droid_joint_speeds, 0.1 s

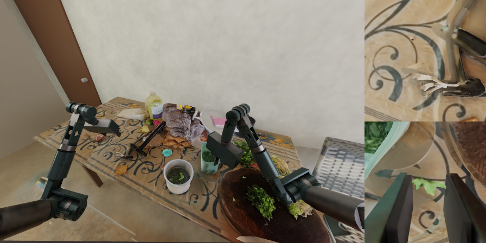R joints -47 85 62 -101 30 134 95, 468 -185 154, 1 0 -100, -81 -59 0, 18. L joints -122 -87 104 -106 -6 109 -12, 652 406 179, 47 -3 -88, -7 -100 0, 80. Torso joints 112. Base. Camera 100 -2 673, 81 -1 -58, 0 -100 2

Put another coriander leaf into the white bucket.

[0.35, 0.45, -0.15, 0.39, -0.04, 0.06, -0.04, 0.79, 0.00, 0.00, 0.00, 0.00, 0.00, 0.00, 0.00, 0.00, 0.000, 0.000, 0.000, 0.00]
